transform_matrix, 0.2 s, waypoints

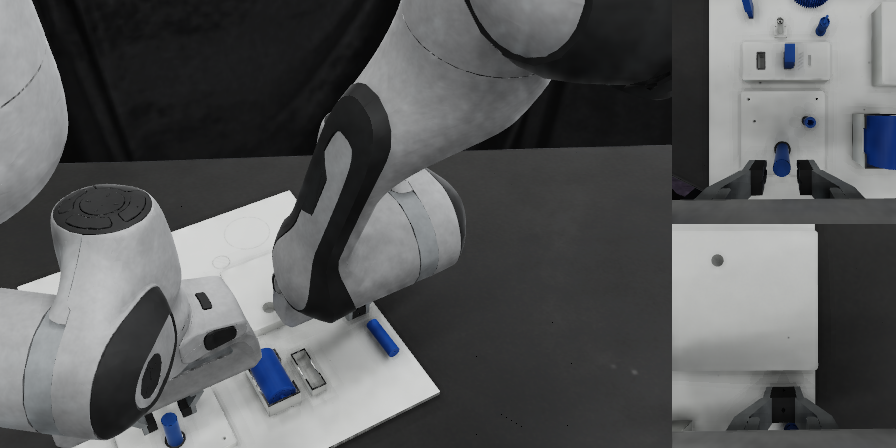R 429 -32 19, 0 0 -100, 39 -92 0, 0. L 276 177 67, 0 0 -100, 39 -92 0, 26. Camera -123 48 706, 71 -7 -70, -10 -99 0
right matrix: 0.920 0.391 -0.001 0.429 0.391 -0.920 -0.003 -0.032 -0.002 0.003 -1.000 0.019; gripper: 0.000
left matrix: 0.920 0.392 0.004 0.276 0.392 -0.920 0.000 0.177 0.004 0.001 -1.000 0.067; gripper: 0.026

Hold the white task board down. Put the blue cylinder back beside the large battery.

right matrix: 0.920 0.391 0.001 0.429 0.391 -0.920 0.000 -0.031 0.001 0.000 -1.000 0.018
left matrix: 0.921 0.391 0.004 0.277 0.391 -0.921 -0.001 0.177 0.004 0.003 -1.000 0.058; gripper: 0.028
